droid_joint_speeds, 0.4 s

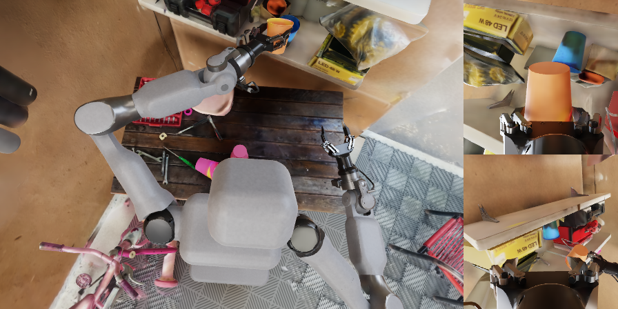R joints -130 44 81 127 -104 -19 23, 396 -354 293, 92 34 21, -37 92 14, 86. L joints 121 59 -111 -99 45 1 29, 638 -117 503, 79 -60 -12, 55 78 -31, 80. Camera -26 0 1171, 30 2 -95, 7 -100 0

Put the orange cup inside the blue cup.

[0.00, 0.00, 0.00, 0.00, 0.00, 0.00, 0.00, 0.00, 0.27, 0.84, 0.50, 0.73, 1.14, 1.05, 0.55, 0.21]
